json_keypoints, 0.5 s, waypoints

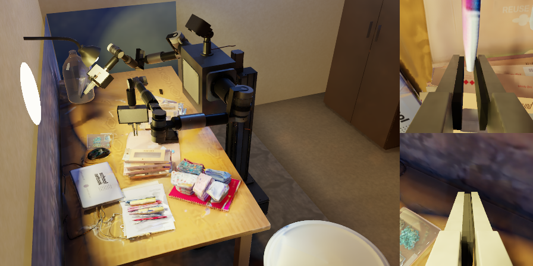R 672 -340 272, 79 23 -57, 35 -93 10, 0. L 488 45 177, 0 0 -100, -95 30 0, 6. Base. Head 9 52. Camera 797 1688 1300, -31 -76 -56, -93 38 0
{"right": {"points": [577.3, -367.5, 340.6, 668.4, -330.6, 271.1, 675.4, -349.2, 273.2]}, "left": {"points": [488.6, 45.1, 296.9, 475.8, 48.4, 177.0, 500.8, 40.6, 176.9]}, "base": [0.0, 0.0, 0.000], "head": [0.151, 0.901]}

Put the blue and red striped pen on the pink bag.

{"right": {"points": [577.3, -367.5, 340.5, 668.4, -330.6, 271.1, 675.4, -349.3, 273.1]}, "left": {"points": [498.1, 41.5, 238.1, 489.7, 42.5, 118.0, 508.8, 36.7, 118.3]}, "head": [0.149, 0.901]}
